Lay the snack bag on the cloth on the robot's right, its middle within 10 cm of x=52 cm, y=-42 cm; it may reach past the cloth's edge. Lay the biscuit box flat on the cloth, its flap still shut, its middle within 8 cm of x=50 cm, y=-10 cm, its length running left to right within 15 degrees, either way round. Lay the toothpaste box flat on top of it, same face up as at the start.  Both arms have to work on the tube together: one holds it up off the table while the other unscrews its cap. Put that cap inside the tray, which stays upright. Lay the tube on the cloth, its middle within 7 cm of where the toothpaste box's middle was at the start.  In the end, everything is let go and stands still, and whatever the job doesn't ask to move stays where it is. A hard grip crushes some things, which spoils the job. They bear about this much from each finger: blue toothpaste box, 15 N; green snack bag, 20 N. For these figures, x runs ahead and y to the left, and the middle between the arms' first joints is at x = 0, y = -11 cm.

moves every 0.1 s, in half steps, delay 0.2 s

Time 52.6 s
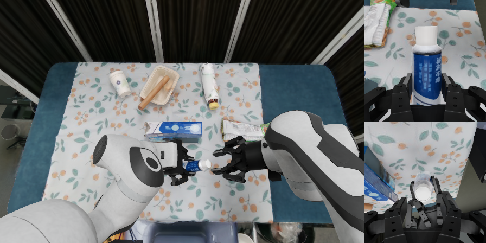C568 R521661279426567499484480403046e552544188 L505679279564577501502499400036e438546206

hold
hold
hold
hold
hold
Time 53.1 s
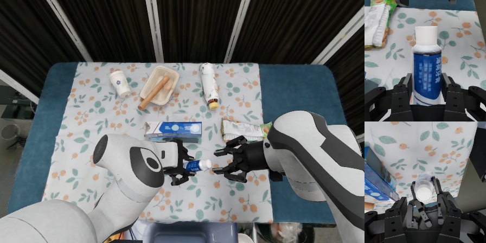C568 R522661279425566499483481403046e552544188 L505679279564577500502499400036e438546206

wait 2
R494512500
R488524499498498502500
R482530499
R480526503
R482516505
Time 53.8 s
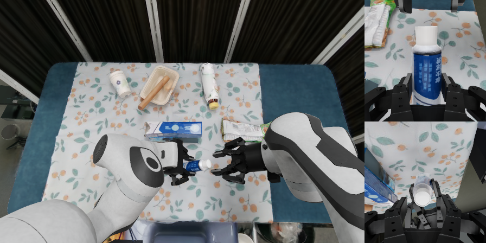C568 R521664278425566499484480403046e552544189 L505679279564577500502499400036e438546206

R480512503
R490510501500500500460
R496506502500500500460
R500500502500500500460
R498500502500500500467
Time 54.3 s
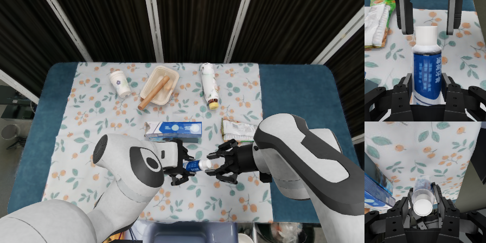C568 R517667278425566498484480403038e552544193 L505679279564577500502499400036e438546206

R498500500500500500475
R498500500500500500475
R498500500520482501475
R498500500540464501490
R500500500562444502490
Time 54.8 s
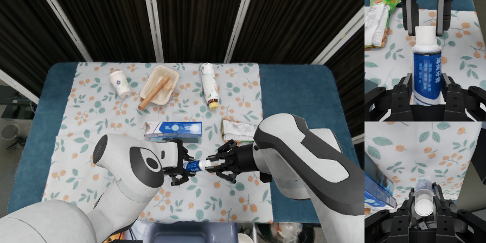C568 R517667278425566498487483402025e552544193 L505679279564577500502499400036e438546206

R500500498578432503490
R500500498584426504490
R500500498586424504490
R500500498588422502490
R500500496590420502490
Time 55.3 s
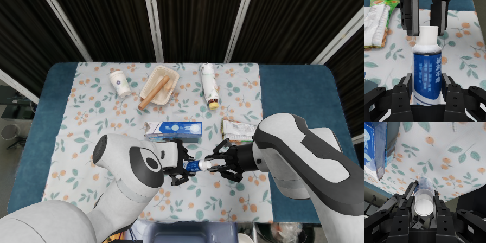C568 R517667279425566499538542417025e552544193 L505679279564577500502499400036e438546206

R500502496592418502490
R500502496594416501490
R498502494592416502490
R498504494592416502490 L504496502
R502500494572434501490 L504498502
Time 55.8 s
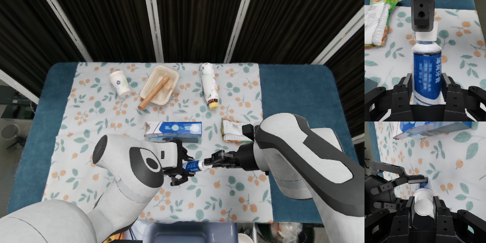C568 R518667279425566499566575501025e553544192 L505679279564577500502499400036e438546206

R506498494550454502490 L502498502
R520486495520480501490
R532476494502494500490
R526480494 L494502500
R512492495 L494504498
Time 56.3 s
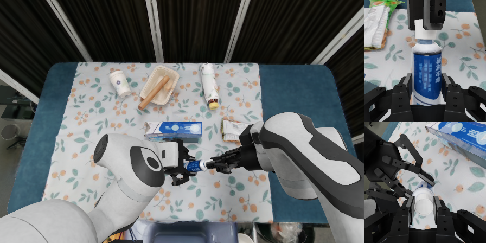C568 R520664279425566499554562558025e553544191 L506678279565576500502499400036e438546206

L498504494
L500502494
hold
hold
hold
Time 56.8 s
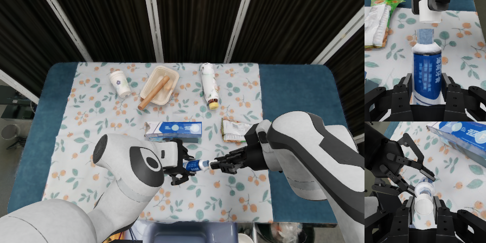C568 R522663279425566498553562557025e554544190 L505679279564577500502499400036e438546206

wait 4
R517486519 L511512481501502514490
R533472540 L524524464500502528490
R549466571500498496490 L540540441501500546490
R529484546 L533530458501500536490
R528488554500498494490 L522530464500500534490
R516492527 L516524475500500528490
R528494558504492476490 L526528466500502532490
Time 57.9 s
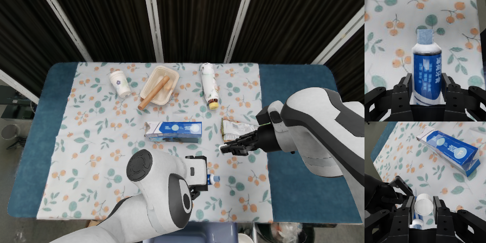C568 R530658290427568498555561558025e555545196 L512685268542591500500500400036e443547204

R512506531503492480490 L533528460502500532490
R500502522501498488490 L515520479502500524490
R512504529503492482490 L520522477500500526490
R522502533505494480490 L522526468500500530490
R514506563504492470490 L528546466502500530490
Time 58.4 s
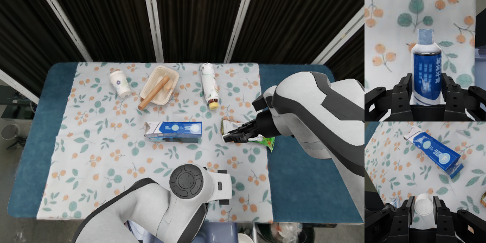C568 R534658299436577497559552562025e555546202 L517691260519598500499500400036e448549207

R519522569505486462490 L524558476504500524490
R531526596506486449490 L507564491501500512490
R523520597505486452490 L506556504
R531520592507486451490 L501538508
R535520592507486453490 L498532502
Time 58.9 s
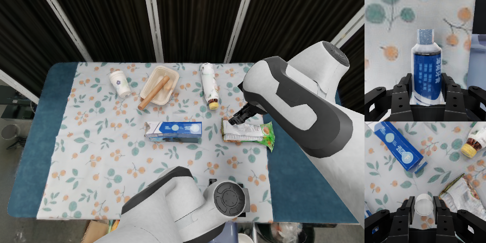C568 R540662317466594497565527571025e553549213 L522703253500600500499500400036e457554213

R523516577505488462490 L504516500500500500526
R518512561504492470490 L504506502500500500526
R512502529503496484490 L502500504500500500526
R505498510 L500502502500500500519
R500498496 L498502500500500500510
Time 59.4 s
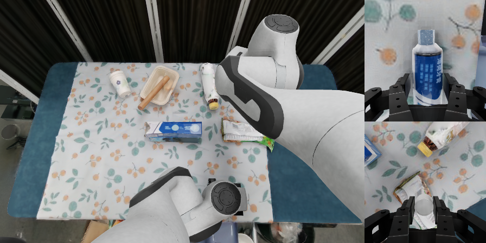C568 R546666336499600499562501578025e550555227 L522708253500600500499500400048e461556216

R500496498
R498496498
R498496498
hold
hold
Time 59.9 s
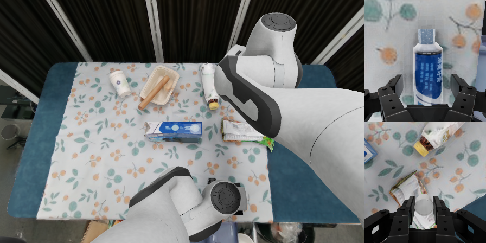C568 R547666337500600500562500579025e550555227 L521708253500600500499500400062e460556216

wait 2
L500472500
L500444500
R476504506502498500490 L492400499
R453506511506496498490 L482378499
R413512522510492497490 L444386504
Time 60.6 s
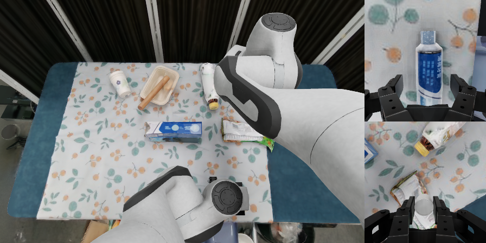C568 R546666337500600500562500579025e549555227 L522701254501600501499501400062e456553212

R398516527512488495490 L412406508
R386518534514488495490 L379446513
R384516536514488495490 L371468517
R382514536514488495490 L369482517
R384514536514490495490 L369482517
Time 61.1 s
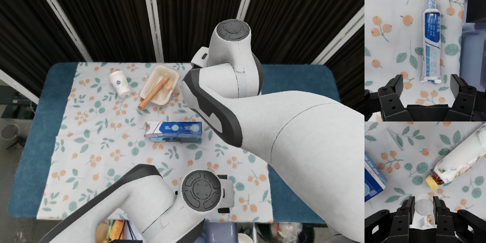C568 R522669342502600509554491584025e543558230 L503678257500600501499501400062e434545193

R384514536514490495490 L369478517
R382516536514488495490 L367480517
R382522538514486495490 L373482517
R385528540516486495490 L379482517
R411552542512492495490 L411486512
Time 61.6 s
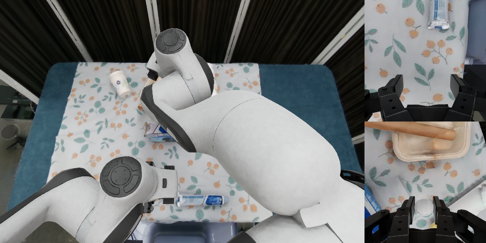C568 R488673351504597523542478588025e532567238 L466673262501600500500500400062e418546177

R435570545508496497490 L438490508
R473570538 L476496502
R492554529 L490498499
R503520512 L498498498
R500502506
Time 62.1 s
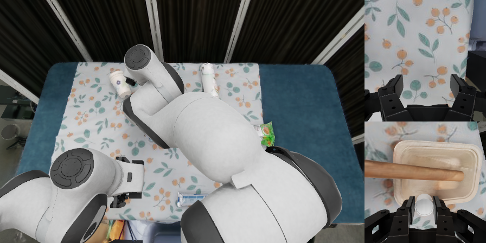C568 R473687358505596528537472589025e523579246 L453671264501600501499501400062e414548170

R498498504
hold
hold
hold
hold
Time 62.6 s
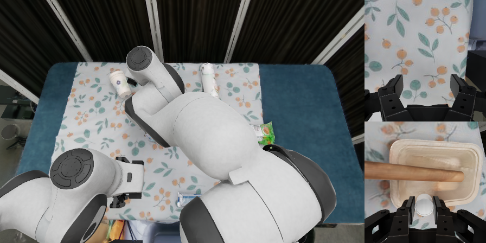C568 R473688359505596529537472588025e523580247 L453671264501600500499500400062e414548169

hold
hold
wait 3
R500520506
R499538510
R499554516
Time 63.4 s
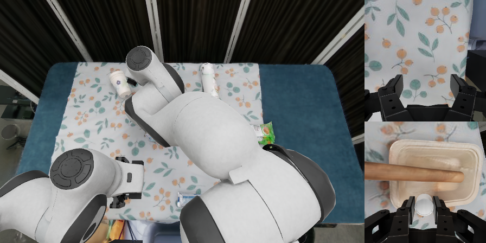C568 R473689359505596529537472588025e523582248 L453671264501600500499500400062e414548169

R499552518
R503542518
R503538516
R501530512
R501524510
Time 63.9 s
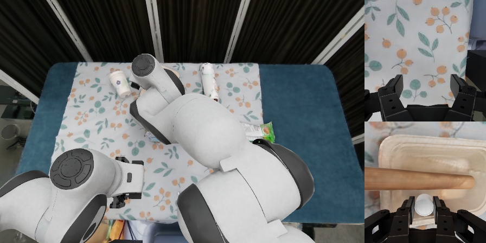C568 R474701362505596528537472588025e522589252 L453671264501600500499500400062e414548169

R500510506500500498514
R500502504500500498508
R500498500500500500508
hold
hold
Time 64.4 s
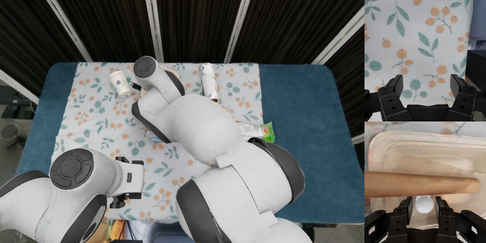C568 R474705364505596528537472588034e521593254 L453671264501600500499500400062e414548169

hold
hold
hold
hold
hold
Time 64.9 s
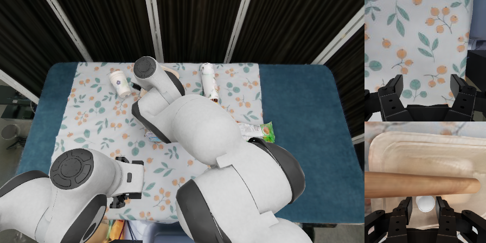C568 R474705364505596528537472588033e521593254 L453671264501600500499500400062e414548169

R498478494
R497454486
R496426476
R498420472
R496430474
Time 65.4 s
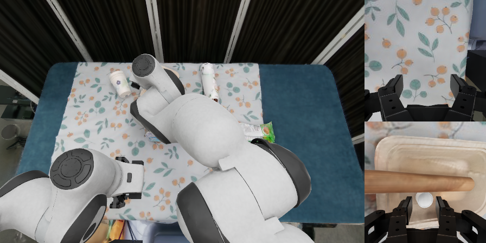C568 R473699363505596529537471588033e522589252 L453671264501600500499500400062e414548169

R496440478
R499470488
R502492494
R500508500
R498506502
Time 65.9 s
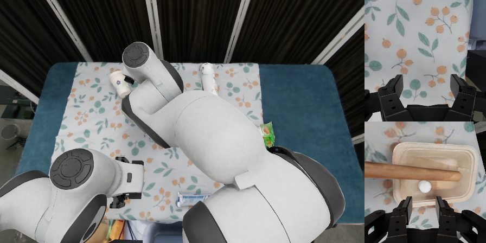C568 R473684358505596529537472588033e524578246 L453671264501600500499500400062e414548169

hold
hold
hold
hold
hold
hold
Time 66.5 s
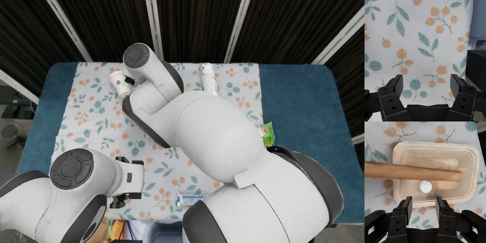C568 R473684358505596528537472588033e524578246 L453671264501600500499500400062e414548169

hold
hold
hold
hold
hold
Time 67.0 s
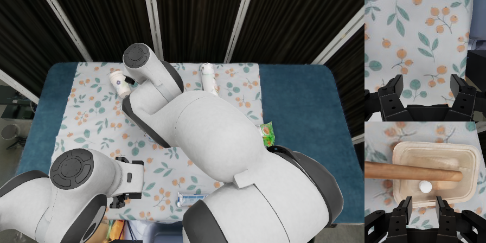C568 R473684358505596528537472588033e524578246 L453671264501600500499500400062e414548169

hold
hold
hold
hold
hold
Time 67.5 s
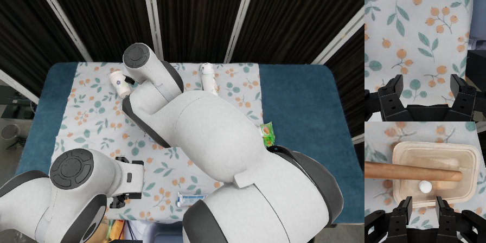C568 R473684358505596528537472588033e524578246 L453671264501600500499500400062e414548169

hold
hold
hold
hold
hold
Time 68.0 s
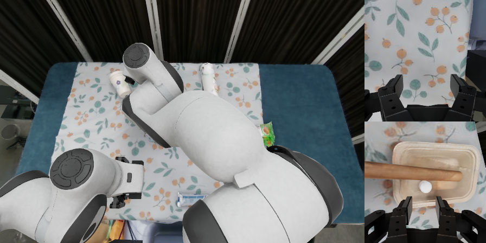C568 R473684358505596528537472588033e524578246 L453671264501600500499500400062e414548169

done
